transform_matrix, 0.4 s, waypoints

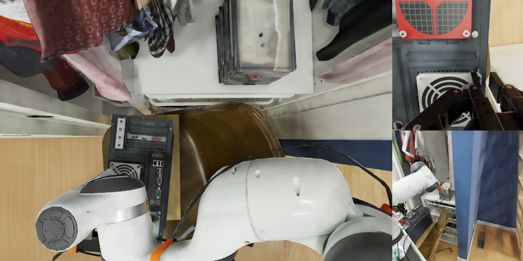R 171 428 -79, -1 0 -100, -28 96 0, 21. Camera 372 317 731, 5 -7 -100, 37 -93 8
matrix: -0.959 -0.283 -0.007 0.171 -0.283 0.959 -0.004 0.428 0.008 -0.001 -1.000 -0.079; gripper: 0.021

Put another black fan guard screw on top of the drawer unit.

matrix: -0.959 -0.284 -0.006 0.172 -0.284 0.959 -0.003 0.427 0.006 -0.001 -1.000 -0.078; gripper: 0.018
